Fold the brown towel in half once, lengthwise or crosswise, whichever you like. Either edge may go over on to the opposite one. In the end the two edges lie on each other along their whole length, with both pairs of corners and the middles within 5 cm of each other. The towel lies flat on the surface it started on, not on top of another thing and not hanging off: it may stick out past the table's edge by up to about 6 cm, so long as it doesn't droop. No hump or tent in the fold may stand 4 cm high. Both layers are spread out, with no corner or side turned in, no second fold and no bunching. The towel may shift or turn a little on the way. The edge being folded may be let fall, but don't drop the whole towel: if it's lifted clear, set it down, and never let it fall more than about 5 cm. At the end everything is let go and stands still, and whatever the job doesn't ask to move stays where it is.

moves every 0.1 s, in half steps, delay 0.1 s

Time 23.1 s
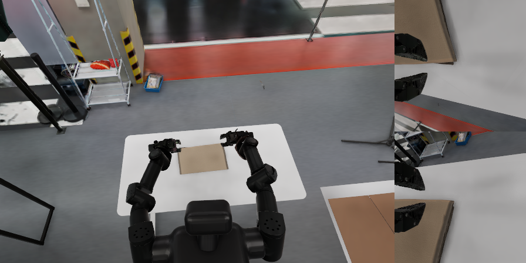C555 R535828453460583538508545411024e567749347 L467829445534582546490454588024e429763331

R529468482502500499540e569550460 L477468477500500500540
R551432465500500500540e610568437 L457434455500500500540
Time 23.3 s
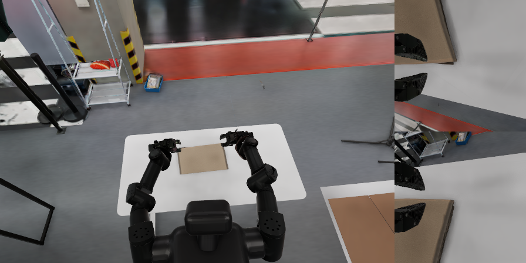C555 R536827453461584538509544411033e572752344 L465826443534582545490455589033e426764329

R556436462501500502540e599554439 L456444457502500499540
R537460472504500502540e559528459 L476470468502502499540
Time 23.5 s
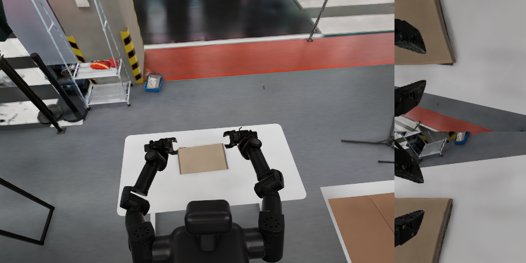C555 R543819449462584539509545411062e580757340 L460819439534582546490454588062e420765325

R517484479501498502532 L482488474499500498531
R515492483498498501521 L484490480499500498520
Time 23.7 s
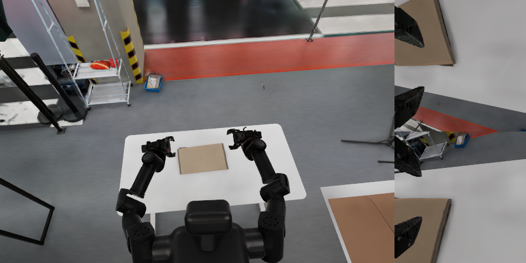C555 R545817447461583539509546411085e585758337 L458818437535582546490454588085e417766323

R513492487498500501509 L487492485500500500508
R509494489 L489494488
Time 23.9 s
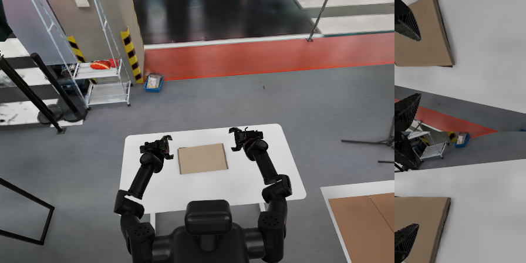C555 R547816446461584539509545411094e587759335 L457816435535582546490454588094e415766322

R507496488 L492496488
R508496490 L489496488
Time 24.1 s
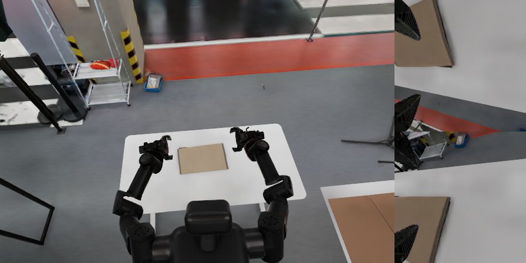C555 R548815445461584539509546411094e588759335 L456816434534582546490454588094e414767321

R508496490 L491496487
R508496490 L490496490
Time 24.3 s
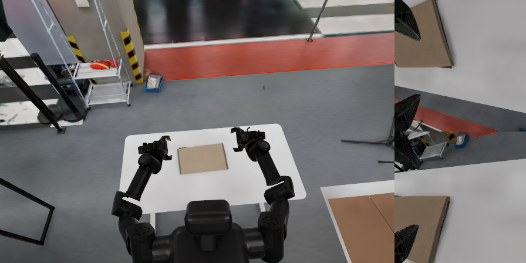C555 R549815445461584539509546411094e589759334 L455815433534582546490454588094e413767320

R503500493 L495498493
R499504496 L498502497
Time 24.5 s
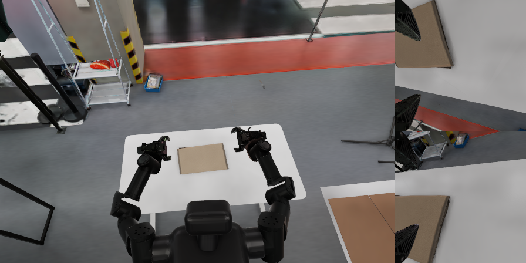C555 R550814444461583539509546411094e590760333 L454814433534582546490454588094e412767319

R495504496 L501502497
R495504496 L501504497
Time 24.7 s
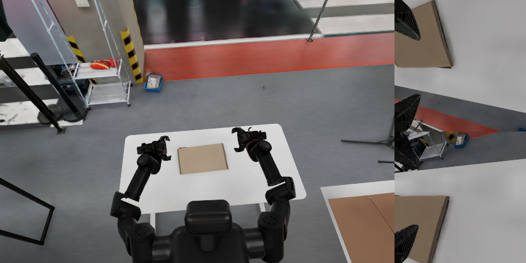C555 R550814444461584539509546411094e590760333 L454814433535582546490454588094e412767319

R495504496
R496504498
R498504497
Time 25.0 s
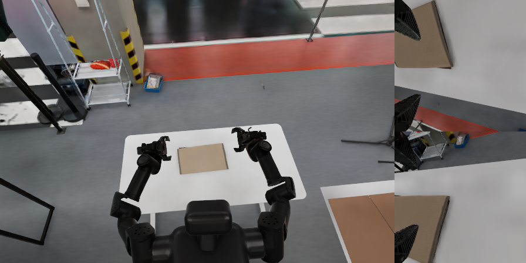C555 R550814444461583539509545411094e590760333 L454815432535582546490454588094e412767319

hold
hold
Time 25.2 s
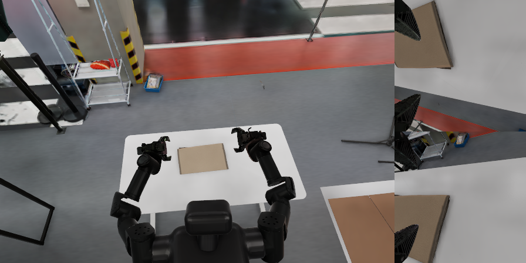C555 R550814444461583539509545411094e590760333 L454815432535582546490454588094e412767319

hold
hold
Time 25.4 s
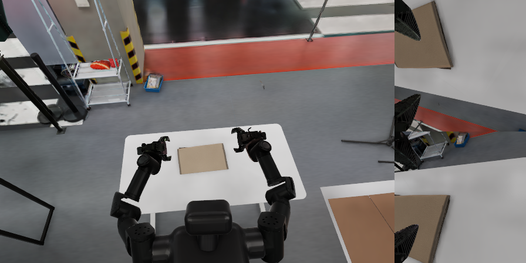C555 R550815444461584539509545411094e590760333 L454815432535582546490454588094e412767319

hold
hold
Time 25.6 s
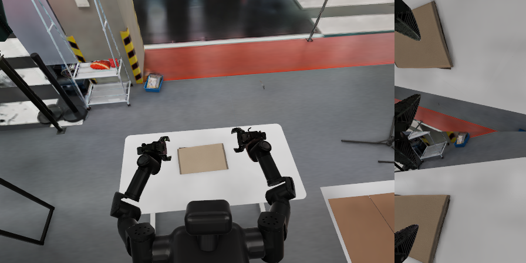C555 R550815444461584539509545411094e590760333 L454815432535582546490454588094e412767319

hold
hold
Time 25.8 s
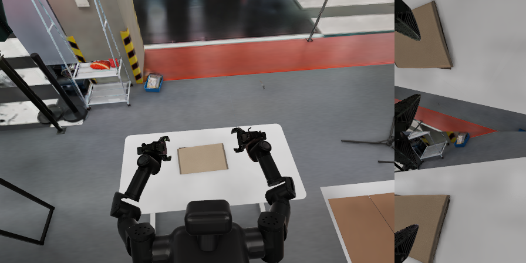C555 R550815444461584539509545411094e590760333 L454815432535582546490454588094e412767319

hold
hold
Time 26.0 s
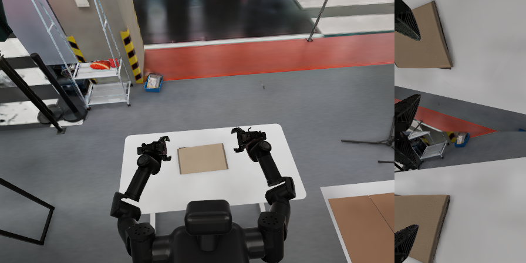C555 R550815444461584539509545411094e590760333 L454815432535582546490454588094e412767319

hold
hold
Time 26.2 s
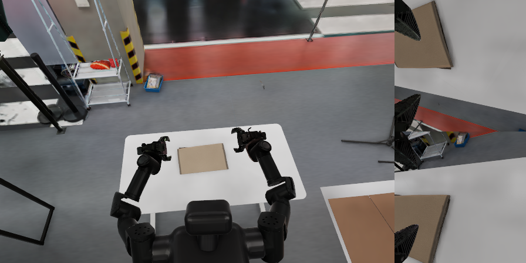C555 R550815444461584539509545411094e590760333 L454815432535582546490454588094e412767319

done
